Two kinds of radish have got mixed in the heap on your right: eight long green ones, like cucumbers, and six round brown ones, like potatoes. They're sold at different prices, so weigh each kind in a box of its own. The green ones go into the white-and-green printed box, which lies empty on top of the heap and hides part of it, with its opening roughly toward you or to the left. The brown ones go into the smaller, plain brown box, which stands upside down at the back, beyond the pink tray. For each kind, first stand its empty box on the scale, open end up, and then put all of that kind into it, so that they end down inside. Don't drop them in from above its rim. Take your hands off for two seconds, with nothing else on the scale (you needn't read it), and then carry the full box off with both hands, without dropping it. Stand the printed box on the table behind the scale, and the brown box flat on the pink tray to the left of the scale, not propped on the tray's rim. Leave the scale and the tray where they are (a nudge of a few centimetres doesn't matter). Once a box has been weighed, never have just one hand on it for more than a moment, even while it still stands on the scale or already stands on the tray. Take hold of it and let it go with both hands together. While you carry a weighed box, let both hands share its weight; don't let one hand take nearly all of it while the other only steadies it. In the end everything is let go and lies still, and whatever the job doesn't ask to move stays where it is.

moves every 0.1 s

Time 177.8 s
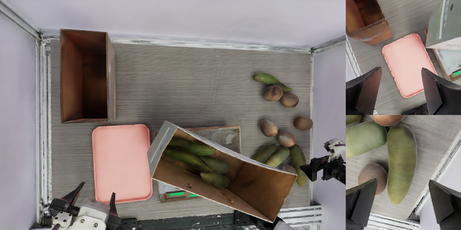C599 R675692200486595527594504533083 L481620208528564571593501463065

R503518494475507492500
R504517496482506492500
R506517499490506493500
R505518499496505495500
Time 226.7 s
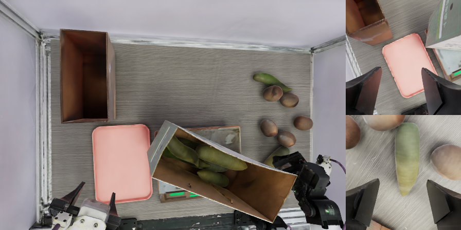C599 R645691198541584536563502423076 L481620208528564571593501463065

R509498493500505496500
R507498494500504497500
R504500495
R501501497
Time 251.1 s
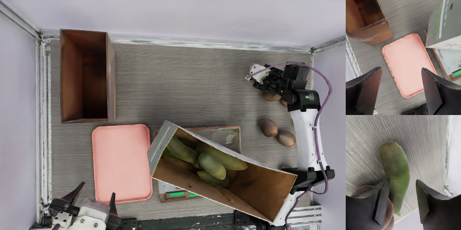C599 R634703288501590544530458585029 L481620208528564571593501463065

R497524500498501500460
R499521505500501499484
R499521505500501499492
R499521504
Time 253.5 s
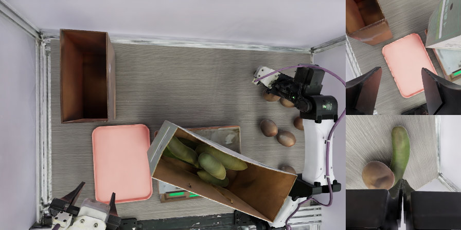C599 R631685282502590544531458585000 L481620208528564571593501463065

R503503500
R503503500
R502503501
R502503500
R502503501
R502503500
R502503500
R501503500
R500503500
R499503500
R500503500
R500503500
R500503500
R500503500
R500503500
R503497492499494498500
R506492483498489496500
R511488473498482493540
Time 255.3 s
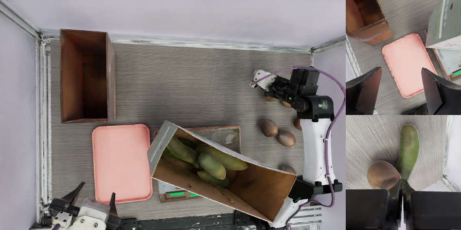C599 R631690278503593537526463589003 L481620208528564571593501463065

R516471472502477492540
R514462485507481494540
R513469492508485496540
R510486495505489498540
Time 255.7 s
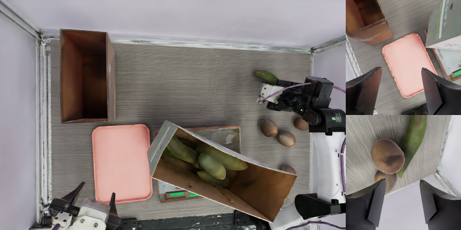C599 R636683271503592540511460591066 L481620208528564571593501463065

R508505490500491498533
R508507489499493499510
R507500491501494499505
R505491494503495500500
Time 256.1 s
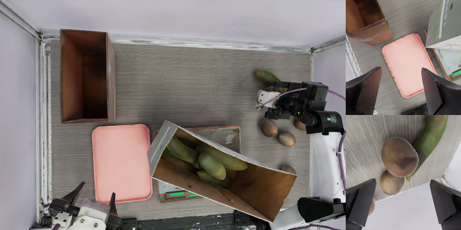C599 R639690267503594534505465594087 L481620208528564571593501463065

R505486495504495500500
R504487496503496500500
R505491494502496500500
R504494493501496500500
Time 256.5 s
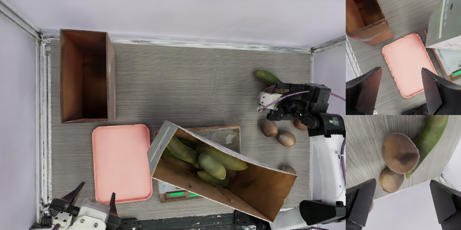C599 R640690266503594535503465594087 L481620208528564571593501463065

R503493493501497501500
R501490496502497501500
R500487498503498501500
R499487498503498501500
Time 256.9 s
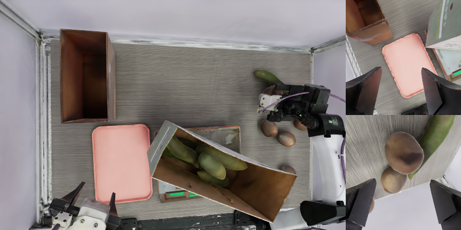C599 R641691266503594534502466594087 L481620208528564571593501463065

R499487498503498501500
R499488497503498501500
R500489498502498501500
R500492499
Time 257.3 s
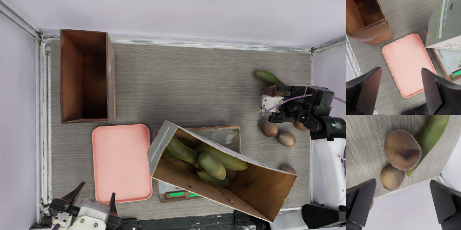C599 R641688265502593537501463593087 L481620208528564571593501463065

hold
R500502500
R500503500
R500503500
R500502500
R500502500
R500502500
R500502500
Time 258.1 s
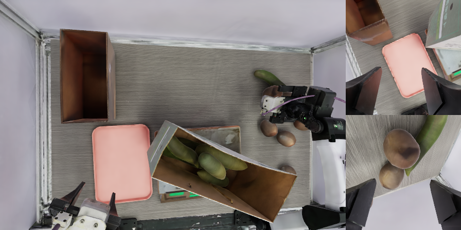C599 R641687265501593537501463593087 L481620208528564571593501463065

R500502500
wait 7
R500502501
R500502501
R500502500
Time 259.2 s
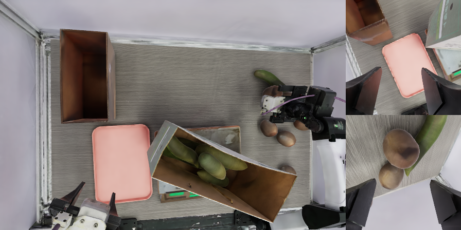C599 R641687265501593537501463593087 L481620208528564571593501463065

R500502499
hold
hold
R498506501499493505500
R496511503499487511500
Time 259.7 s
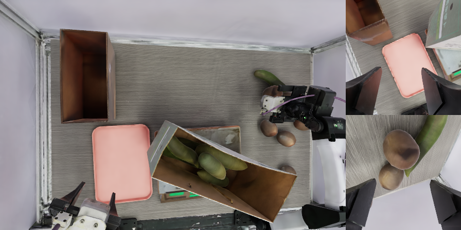C599 R641688265499593537499463593087 L481620208528564571593501463065

R495515504499481516500
R494517505499477519500
R497513506499479517500
R497508508500481516500
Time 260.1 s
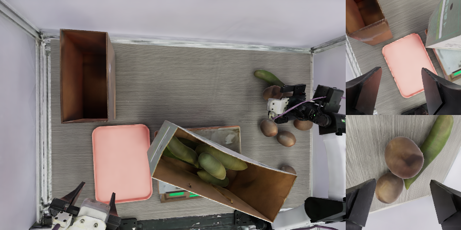C599 R643693267480592533491465593087 L481620208528564571593501463065

R494513508501486511500
R490520507500490508500
R487525505500493505500
R488527507500495504500
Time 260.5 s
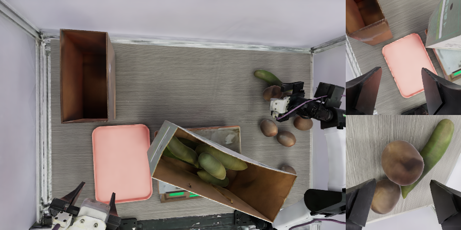C599 R644697269472591531487464592087 L481620208528564571593501463065

R490525508501496503500
R490525506500497503500
R489523504500497502500
R489522502499497502500
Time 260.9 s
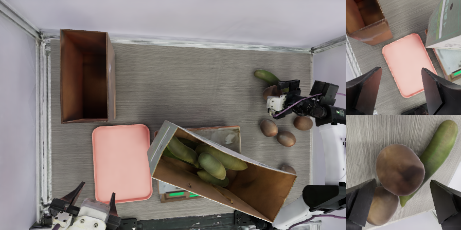C599 R644702272472590532487463592087 L481620208528564571593501463065

R488519501499497502500
R488517501499497502500
R488514499499497502495
R488511498499497502495
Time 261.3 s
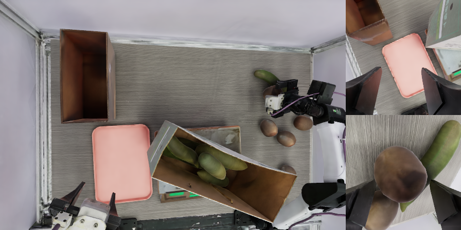C599 R644704273472590533487463592085 L481620208528564571593501463065

R487510497499497502500
R487509497499497503500
R487509496498497503500
R487509497498497503500
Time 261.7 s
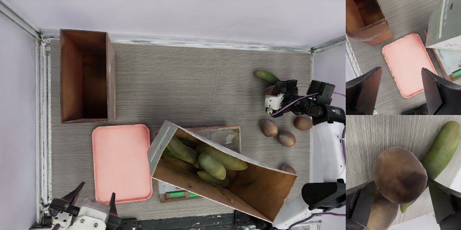C599 R644705273471590533486462592083 L481620208528564571593501463065

R489508497499497502494
R492507497499498502494
R496504498
R498503498
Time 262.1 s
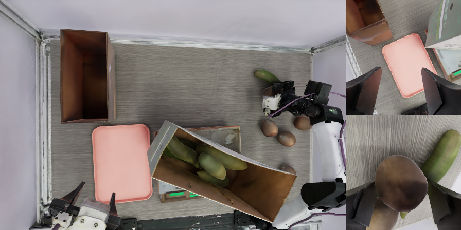C599 R642706272470590532485462592077 L481620208528564571593501463065

R498503497
R498503497
R498503497499500501460
R498503497499500501460
R499503497498500500460
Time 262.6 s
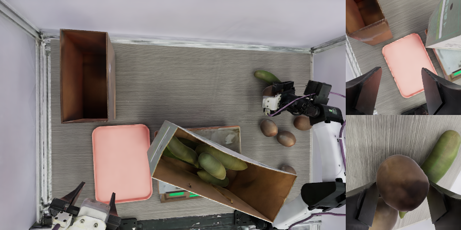C599 R641706273469589532485462591071 L481620208528564571593501463065

R499503496498500500460
R499503496498500500460
R499495495
R500488494
R501472492
R502455491
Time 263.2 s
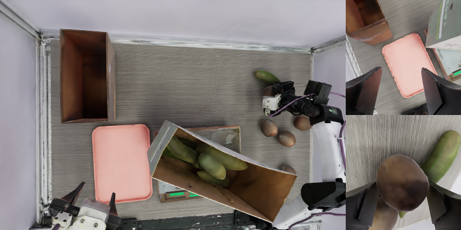C599 R641706271469590530485464592071 L481620208528564571593501463065

R503440489
R505427492
R506426499507500499490
R507432499507500499490
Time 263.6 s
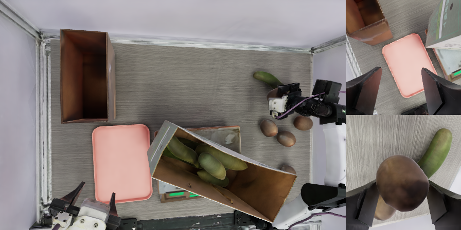C599 R641697268468591525485469594071 L481620208528564571593501463065

R506445499507500499490
R507452501508501499490
R507459503508501499490
R508462504508501498490
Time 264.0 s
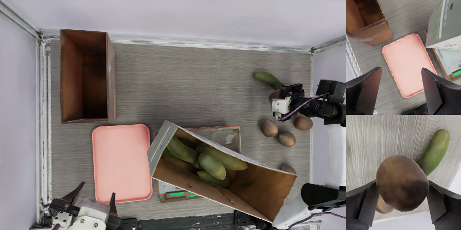C599 R640694267467592523485471595071 L481620208528564571593501463065

R508461506509501498490
R508460508510501498490
R508463509510501498490
R505470506508500498490
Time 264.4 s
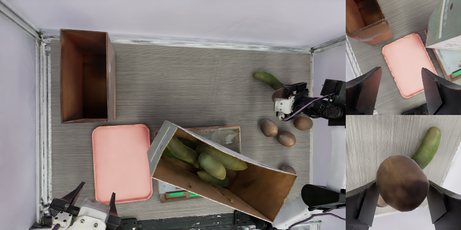C599 R641687268468591527484467593071 L481620208528564571593501463065

R504480502505500499490
R503492501
R503503500
R502507500
